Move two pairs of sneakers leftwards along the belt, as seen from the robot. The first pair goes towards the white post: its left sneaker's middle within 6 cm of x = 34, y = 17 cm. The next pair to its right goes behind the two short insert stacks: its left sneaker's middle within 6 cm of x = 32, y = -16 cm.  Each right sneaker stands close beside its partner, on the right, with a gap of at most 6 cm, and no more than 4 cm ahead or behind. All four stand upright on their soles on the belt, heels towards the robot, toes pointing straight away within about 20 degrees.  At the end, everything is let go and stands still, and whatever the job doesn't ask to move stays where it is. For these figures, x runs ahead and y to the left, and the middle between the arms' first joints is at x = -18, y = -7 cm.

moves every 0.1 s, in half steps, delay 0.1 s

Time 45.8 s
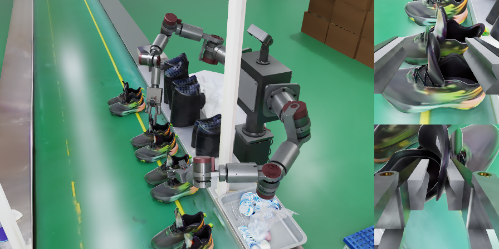C535 R451784667490593464402497519015e470679757 L487769558471550582593493537059e575720493

R500504500
hold
hold
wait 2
R502490505500500500540
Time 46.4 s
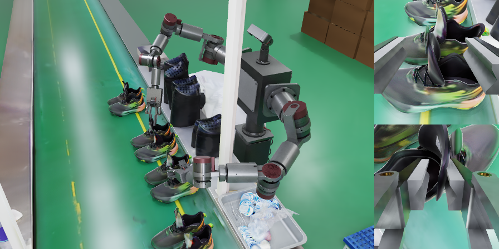C535 R451784667490593464402497519015e470679757 L487769558471550582593493537059e575720493

R503478510500500500540
R502474511500500500537
R502474511500500500518
R500472511500500500505
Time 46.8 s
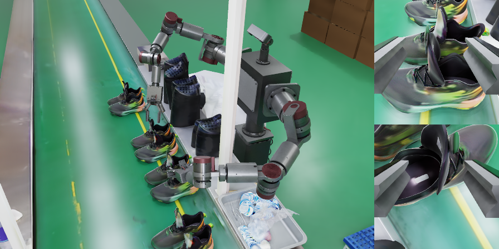C535 R452781669490593464402497519056e470677759 L487769558471550582593493537059e575720493

R502472511
R502474511
R502482507
R502480507
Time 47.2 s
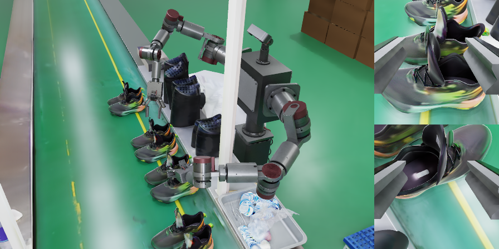C535 R452776671490593464402497519058e472675762 L487769558471550582593493537059e575720493

R503476510
R502474511
R502474511
R500472511
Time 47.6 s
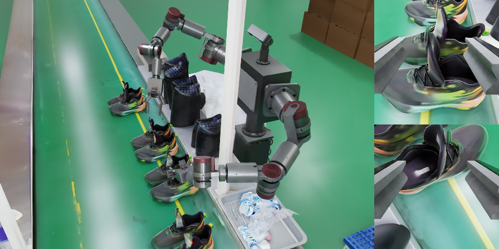C535 R453771674490593464402497519058e473673764 L487769558471550582593493537059e575720493

R503472510
R503474510
R502480507
R499492504
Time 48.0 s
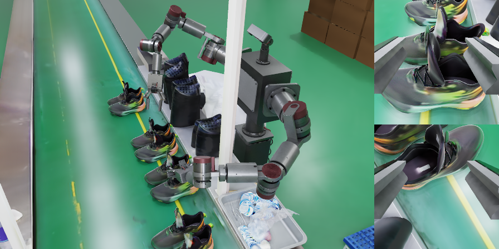C535 R453766676490593464402497519058e474671767 L487769558471550582593493537059e575720493

R500498500
hold
hold
hold
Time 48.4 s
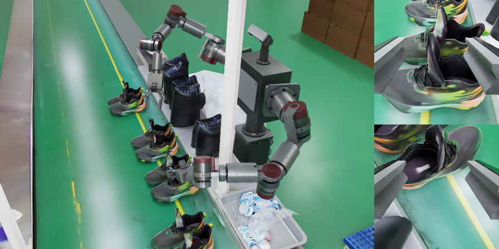C535 R453765676490593464402497519058e475671767 L487769558471550582593493537059e575720493

hold
hold
hold
hold
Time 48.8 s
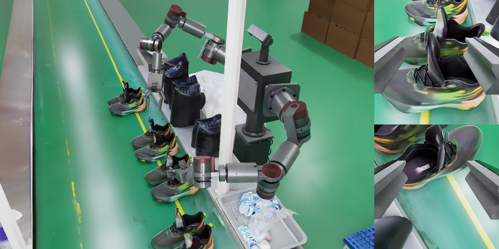C535 R453765676490593464402497519058e475671767 L487769558471550582593493537059e575720493

hold
hold
hold
hold
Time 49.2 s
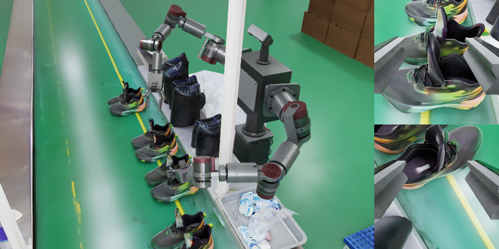C535 R453765676490593464402497519058e475671767 L487769558471550582593493537059e575720493

done
